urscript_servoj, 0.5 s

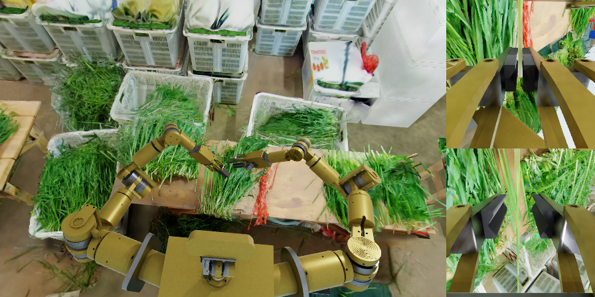R joints -29 59 36 -81 78 63 -113, 503 -29 194, 19 68 -71, 19 68 70, 31. L joints 21 85 -46 -62 -80 84 -45, 434 1 197, -18 -68 -71, -18 -69 70, 5. Camera -128 2 1420, 50 2 -86, 8 -100 3
servoj([-0.5028, 1.0212, 0.6274, -1.4192, 1.3577, 1.1078, -1.9635]) # right
rq_move(168) # right
servoj([0.3735, 1.4790, -0.8012, -1.0879, -1.3887, 1.4702, -0.7807]) # left
rq_move(241) # left

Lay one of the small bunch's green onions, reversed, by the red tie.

servoj([-0.5037, 1.0259, 0.6264, -1.4197, 1.3522, 1.1063, -1.9592]) # right
rq_move(252) # right
servoj([0.3686, 1.4796, -0.8012, -1.0867, -1.3883, 1.4721, -0.7811]) # left
rq_move(255) # left
